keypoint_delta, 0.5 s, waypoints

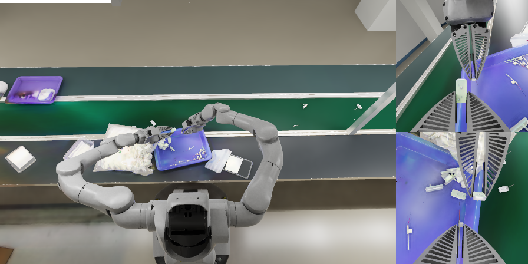R -69 1240 782, -49 86 15, -38 -36 85, 7. L -149 1221 775, 72 48 51, 31 43 -85, 17. Camera 1326, 1 85 53, 100 -1 0

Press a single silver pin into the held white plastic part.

R500493518464477510472479498 L500500499495493515506508486
